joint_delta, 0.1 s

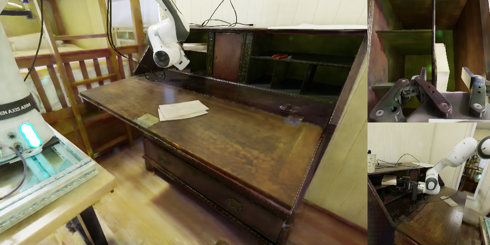R joints -4 39 -1 -104 147 121 -71, 815 37 150, 92 40 0, 0 0 100, 66. Camera -55 -653 285, 68 54 -49, 62 -79 -2

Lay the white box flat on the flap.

R500500500500500500501499
